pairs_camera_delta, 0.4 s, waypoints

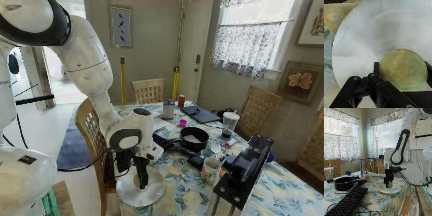R -95 329 709, -7 92 39, -33 -39 86, 66. Camera 635, 6 -91 -40

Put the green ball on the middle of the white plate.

position x=-1 y=-2 z=+1 rotation rx=+0.7 ry=+0.2 rz=-0.3 grip=-40
